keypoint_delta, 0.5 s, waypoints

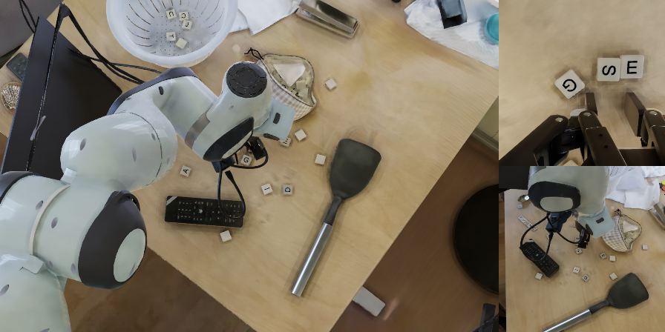R -10 1408 428, -1 100 -1, -45 0 89, 31. Camera 1421, 0 97 26, 100 0 0

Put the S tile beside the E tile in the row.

R475499486502500496499500504
